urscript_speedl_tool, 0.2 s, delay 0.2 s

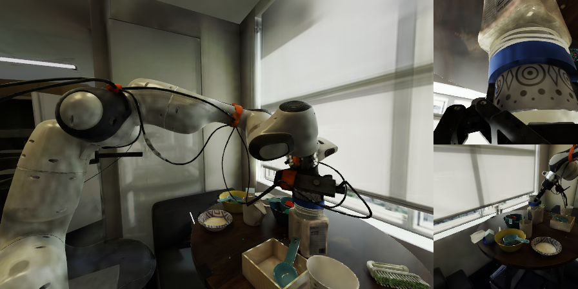R 309 216 548, 36 82 45, -78 0 62, 82. Camera 400, 0 6 100, 100 2 0

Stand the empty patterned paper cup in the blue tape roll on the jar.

speedl(in_tool([0.000, 0.000, 0.000, 0.00, 0.00, 0.00]), a=5)
rq_move(17)
